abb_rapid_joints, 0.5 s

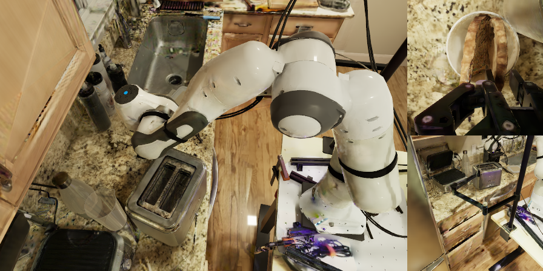R joints 7 28 -11 -108 0 136 4, 628 -42 106, -3 -8 -100, 11 99 -9, 26. Camera 328 399 934, 13 -56 -82, -97 -23 0
MoveAbsJ [7.3,28.2,-10.6,-108.0,0.3,136.1,4.0], vmax, fine, tool0;
g_MoveTo 26.1;

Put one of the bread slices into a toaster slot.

MoveAbsJ [6.8,31.2,-10.4,-106.8,0.6,139.0,3.5], vmax, fine, tool0;
g_MoveTo 26.7;
